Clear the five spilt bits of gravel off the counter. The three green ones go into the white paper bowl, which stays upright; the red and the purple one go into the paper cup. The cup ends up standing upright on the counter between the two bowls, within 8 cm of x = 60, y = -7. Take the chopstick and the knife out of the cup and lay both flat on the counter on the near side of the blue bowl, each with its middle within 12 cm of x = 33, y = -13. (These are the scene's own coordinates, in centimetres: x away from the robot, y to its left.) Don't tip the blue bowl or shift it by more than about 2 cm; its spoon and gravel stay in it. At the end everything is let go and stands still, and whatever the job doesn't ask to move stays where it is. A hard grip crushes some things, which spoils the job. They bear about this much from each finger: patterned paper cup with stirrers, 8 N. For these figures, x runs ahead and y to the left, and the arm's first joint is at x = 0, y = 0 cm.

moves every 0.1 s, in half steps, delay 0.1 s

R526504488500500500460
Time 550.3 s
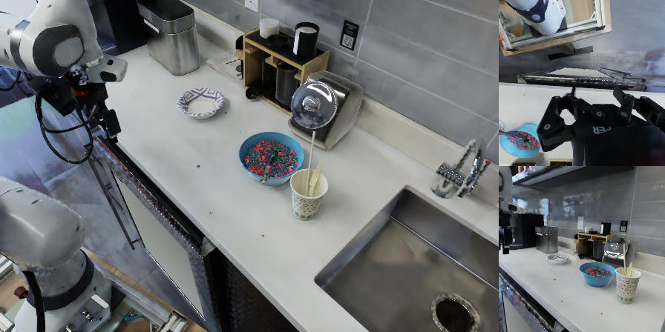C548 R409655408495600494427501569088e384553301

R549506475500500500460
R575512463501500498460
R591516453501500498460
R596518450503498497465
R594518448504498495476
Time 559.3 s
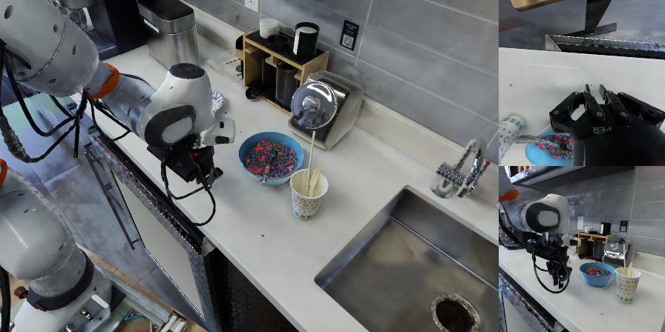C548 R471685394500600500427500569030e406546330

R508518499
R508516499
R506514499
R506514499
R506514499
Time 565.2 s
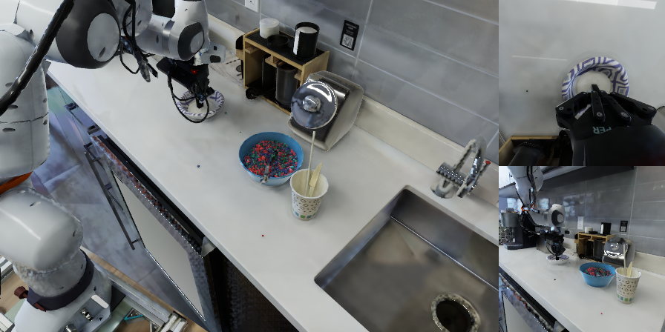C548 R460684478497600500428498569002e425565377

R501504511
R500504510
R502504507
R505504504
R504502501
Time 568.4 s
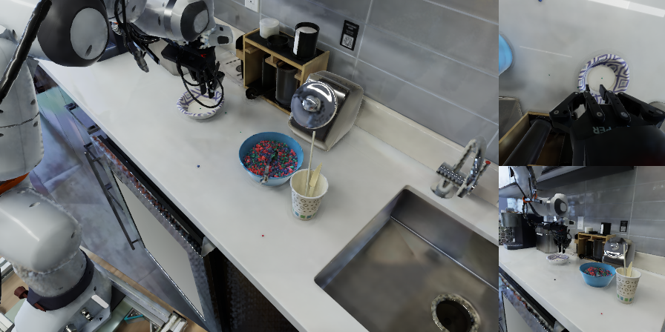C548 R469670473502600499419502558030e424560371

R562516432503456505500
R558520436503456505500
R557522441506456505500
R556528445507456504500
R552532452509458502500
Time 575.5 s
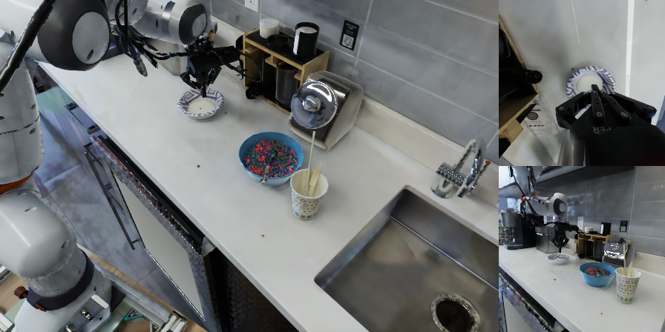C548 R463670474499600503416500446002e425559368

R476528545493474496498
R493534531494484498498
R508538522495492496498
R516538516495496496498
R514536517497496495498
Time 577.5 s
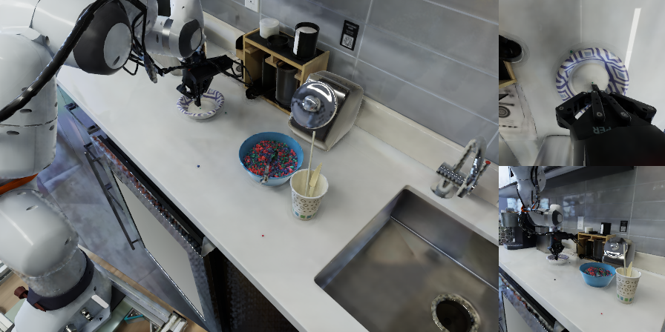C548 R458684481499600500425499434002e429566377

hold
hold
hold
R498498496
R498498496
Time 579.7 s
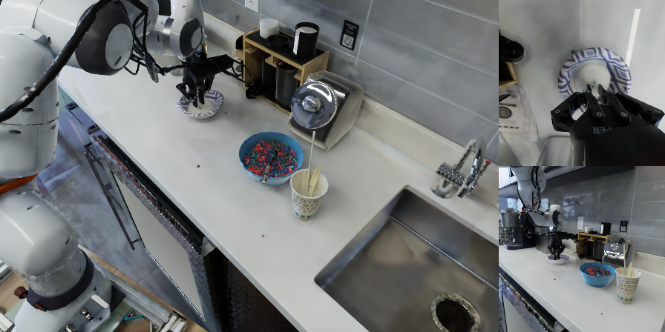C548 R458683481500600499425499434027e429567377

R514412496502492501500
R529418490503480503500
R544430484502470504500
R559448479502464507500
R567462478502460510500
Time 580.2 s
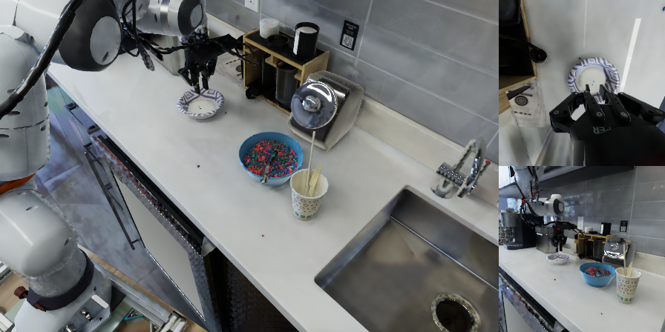C548 R464668479503600499430501428030e427563373

R573478480504458511500
R574490483504458511500
R568514486504458511500
R563532490504458511500
R545560498504456511500
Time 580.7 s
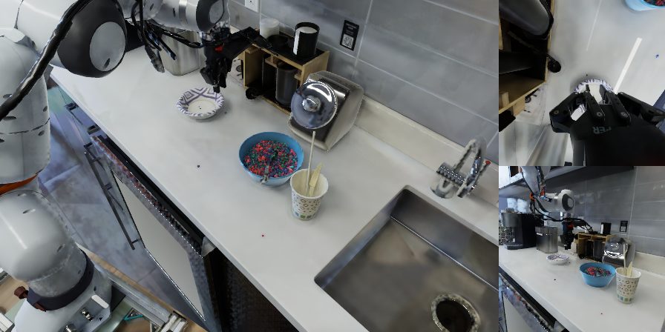C548 R479664473502600499449500414030e431562370

R533576507504458511500
R519568515506468508500
R511564525508476506500
R507556526509480505500
R505552525510484503500
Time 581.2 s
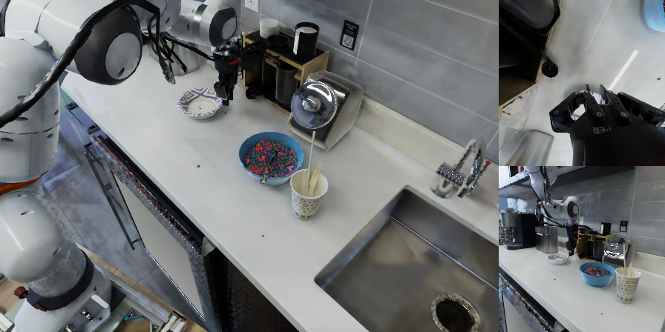C548 R483675470498600497467496406030e435566371

R507548524509486502500
R509540520509488502500
R509536518507490501500
R507532516507492501500
R507532516507494501500
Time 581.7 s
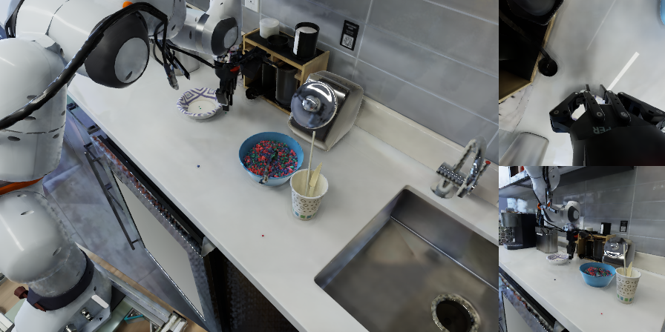C548 R483680471497600497471496404030e437568373

R506534518507494501500
R506536518507494501500
R506530518508494499500
R507524516508494499500
R506518515508494499500
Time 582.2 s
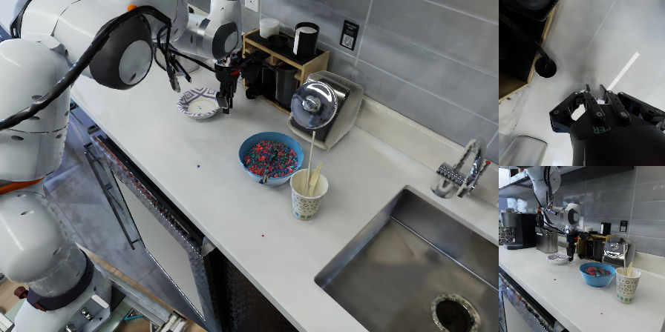C548 R483683471497600497472496404030e438569374

R505516512507496501500
R505516512507496501500
R505516512507496501500
R504514508507496501500
R502512504
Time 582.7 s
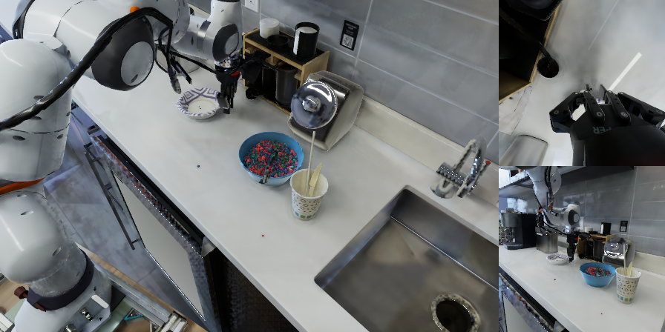C548 R483684473497600500473499404030e439570374

R500506500
hold
hold
R497496500
hold
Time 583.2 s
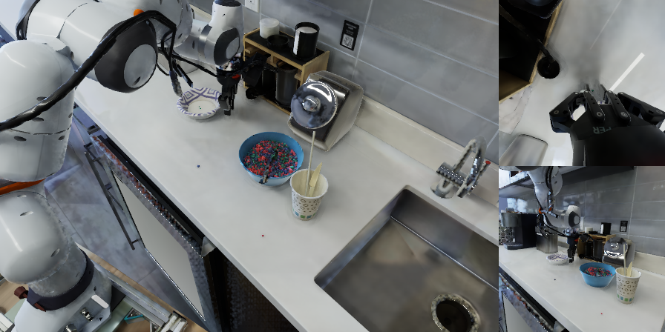C548 R484685473497600501474500403030e439570374

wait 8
R497502500
R493508502
R493508502
R492512504
R492514504
R493516505
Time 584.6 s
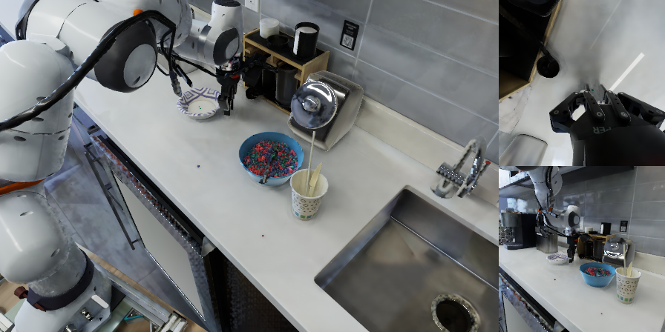C548 R483685473496600501474500403030e439570374

R493518505
R495518506
R496520507
R496520507
R498522509
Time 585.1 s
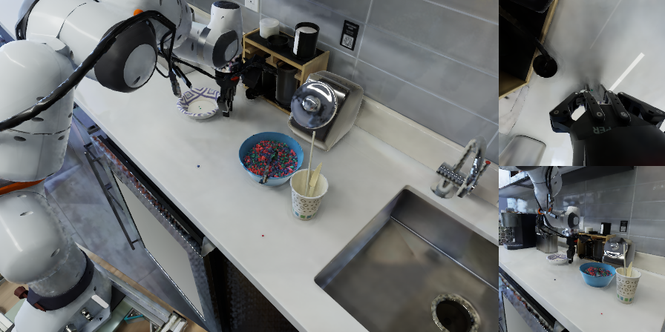C548 R483687473496600501474500403030e439570374

R500524510
R500526510
R500526510
R502526510
R500500500
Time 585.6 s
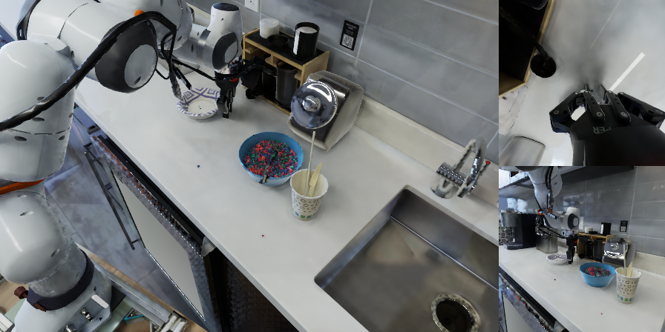C548 R482688473496600501475500403030e440570374

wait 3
R500500500500500500470
R500502500500500500470
R500502500500500500473
R498502499500500500484
R498502499500500500494
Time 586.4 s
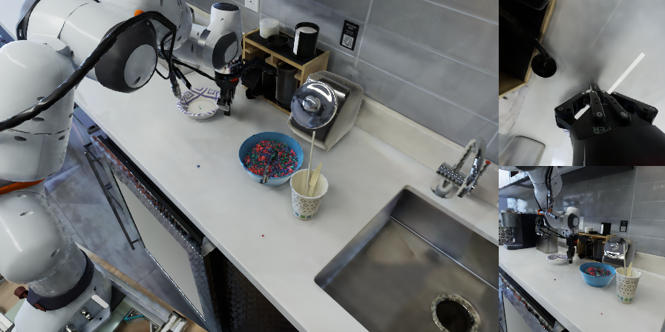C548 R482687473496600501475500403005e439570374

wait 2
R504476498
R507450498
R498426499500508500496
R488410498497516500496
R463414501496528502496
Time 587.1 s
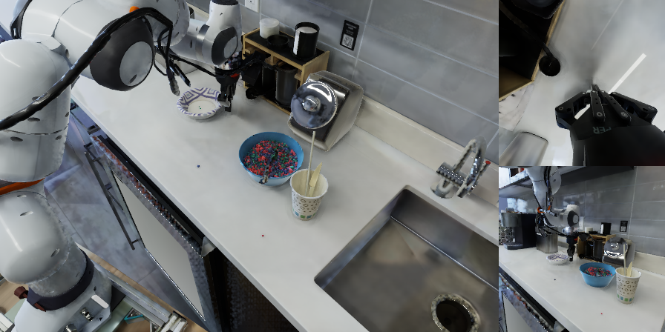C548 R483681473498600503472502404004e437568373

R441424506495536503496
R419452514495540503496
R406474513495544503496
R407506512493544502496
R417522507493542502496
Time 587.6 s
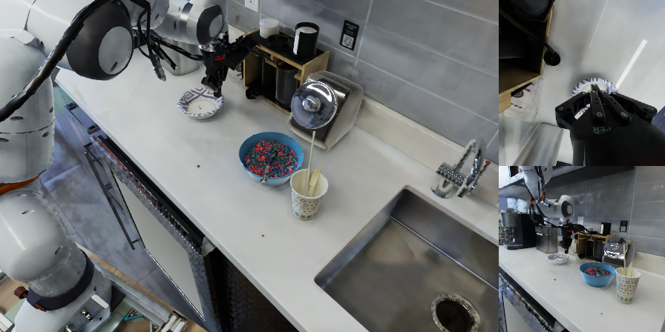C548 R473672476500600502453502412004e432563371

R443524503496532502496
R467530502497528500496
R485532503498524499496
R492534504500520497496
R494534508500516497496
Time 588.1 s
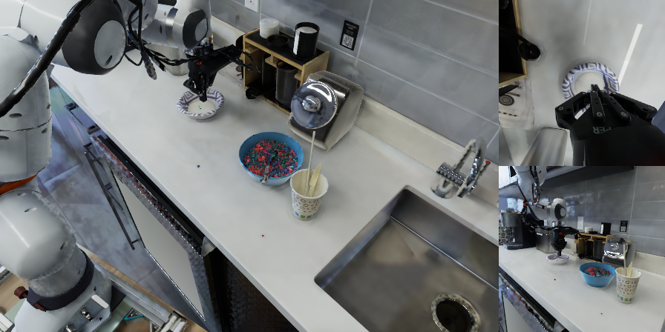C548 R463677476499600500436499423004e429563372

R494530511500512497496
R498528512500508497496
R503526513
R505526512
R507528514
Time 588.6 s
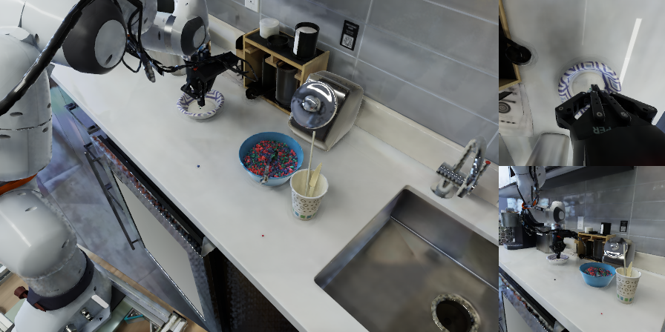C548 R461680475499600500433499426004e428564373

R505528512
R504522514
R504516514
R504512514
R505508512
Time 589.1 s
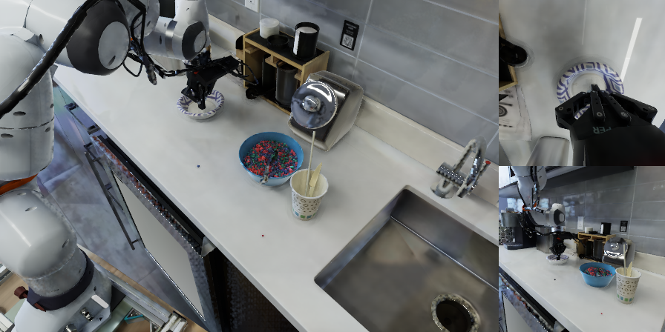C548 R461683475499600500432499426004e429564374

R507508514
R505508512
R504506511
R504502511
R505500509
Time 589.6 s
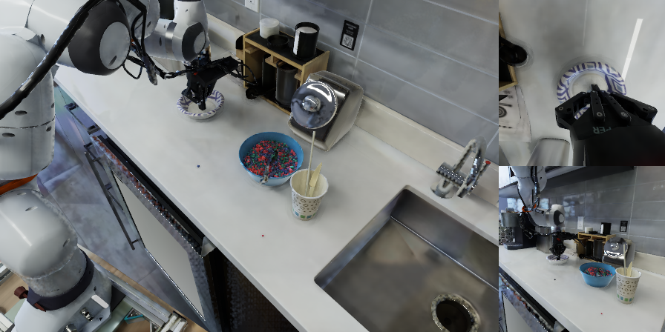C548 R462684476500600499432500426004e429565375

R503498505
hold
hold
hold
hold
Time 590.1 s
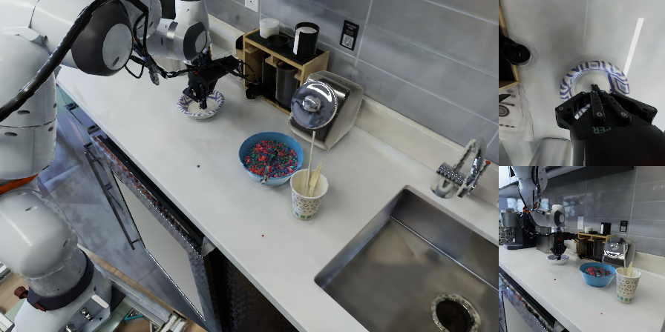C548 R462684477500600500432500427004e430566376

R498498496
R498498496
hold
R498498496
R498498496
R498498496
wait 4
R500498500500500500524
R500498500500500500524
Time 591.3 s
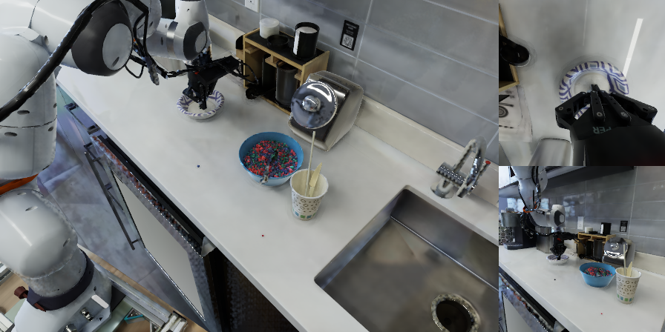C548 R462684477500600499432500427006e429566375

R500470500500500500522
R500444500500500500512
R502420491
R504408480502502501500
R509412461505506504500
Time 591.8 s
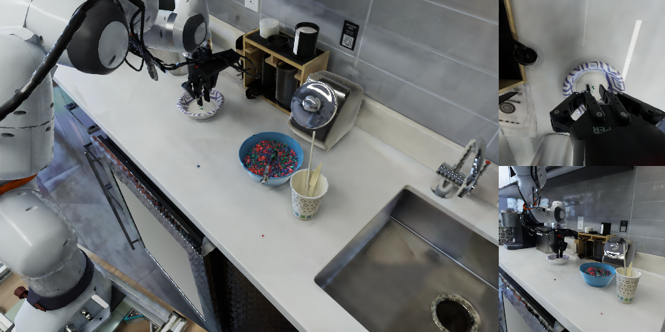C548 R463678477501600499432500427028e428564374

R515422445506508505500
R521436427508512506500
R523448413509514508500
R524456405511516509500
R525458404512518507500
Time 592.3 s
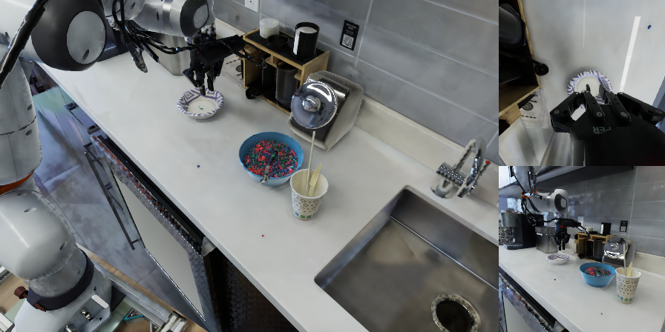C548 R469663468500600502426501433028e424557364

R528460404513520506500
R529460405516522506500
R529464408517522504500
R533466410517522504500
R536468413519522502500
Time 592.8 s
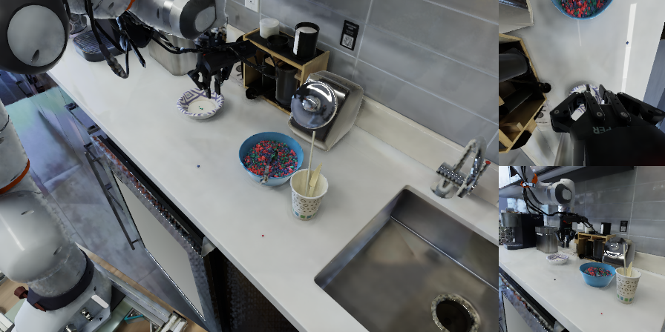C548 R475655454497600506418501443028e419551353

R539468415519522502500
R542470418520522501500
R543470419520522501500
R546472419520524501500
R548474420520524501500
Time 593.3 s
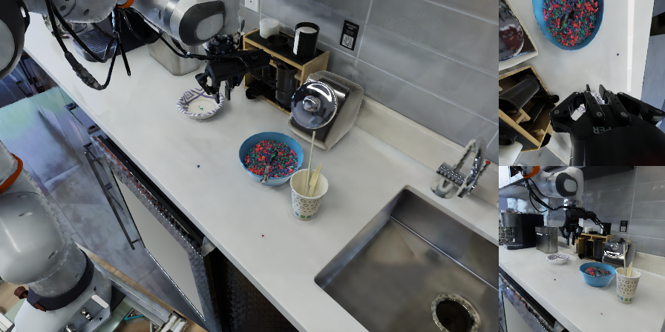C548 R483649440496599513410502457028e413548344

R549474421518524500500
R551474423518522500500
R551476425518522500500
R553476427518522500500
R555478426518524500500
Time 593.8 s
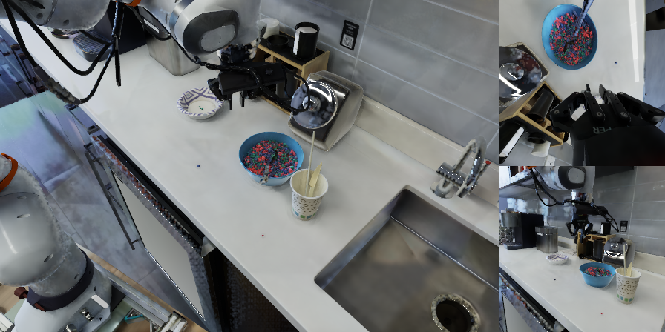C548 R493643426497598520404503471028e408546337

R557478428518524500500
R560480430518524500500
R562480432517522501500
R563482433517522501500
R565482434517522501500
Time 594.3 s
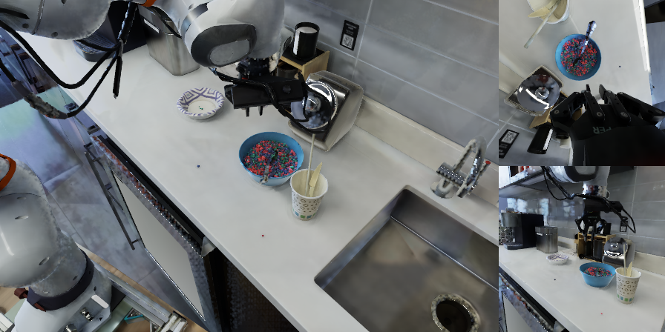C548 R506638412499596529401503488028e407546333

R568480437517524501500
R572480440516524500500
R575480443516522500500
R580482447516522500500
R586488449514520501500
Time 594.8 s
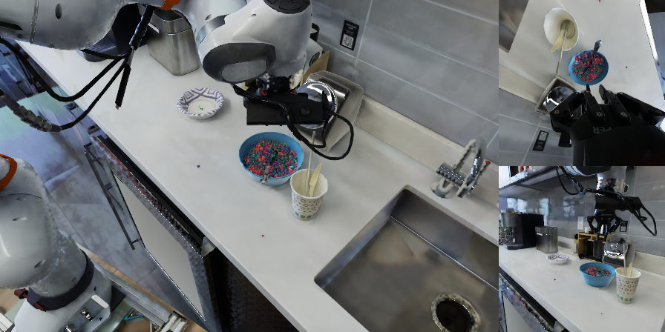C548 R517635400503593536400502504028e408546331

R585496453513518503500
R571502468509512502500
R564508475509508502500
R556512482507504501500
R552512484507504501500
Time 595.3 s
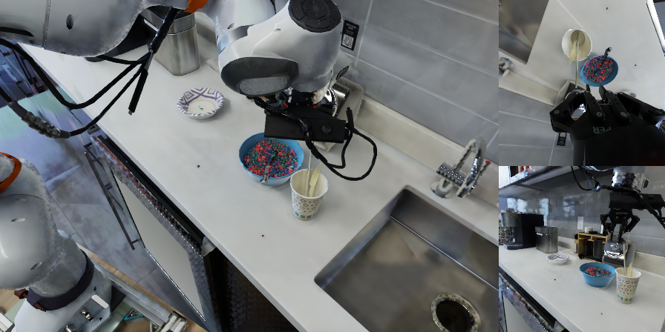C548 R528634393505592539401500513028e413547332

R550512484506502499500
R543510486
R536512491
R531516494
R527518496506500499500
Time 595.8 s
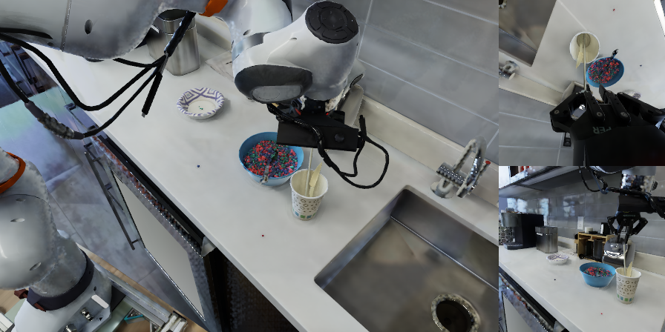C548 R532636391506592540401500514028e417547333

R527520496
R529522496
R528516494
R527512496
R524508496
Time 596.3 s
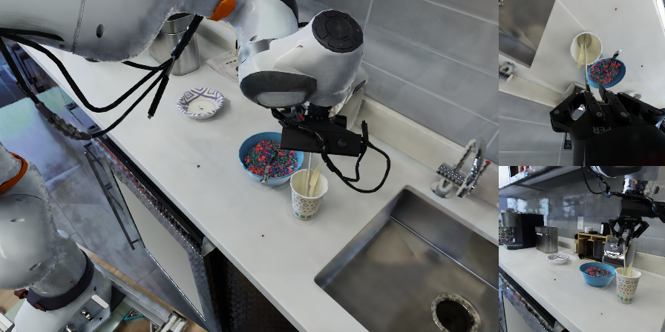C548 R533638391504592540401499514028e419548334

R522506495
R521504497
R521504497
R519504495
R515506497
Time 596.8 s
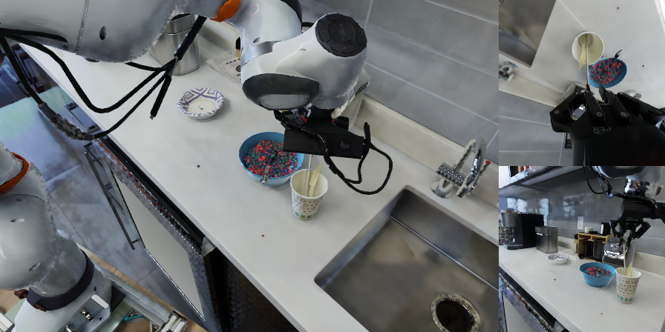C548 R535638390505591541401499514028e420548335

R510504500
R505502504
R500500503
R497498503
hold
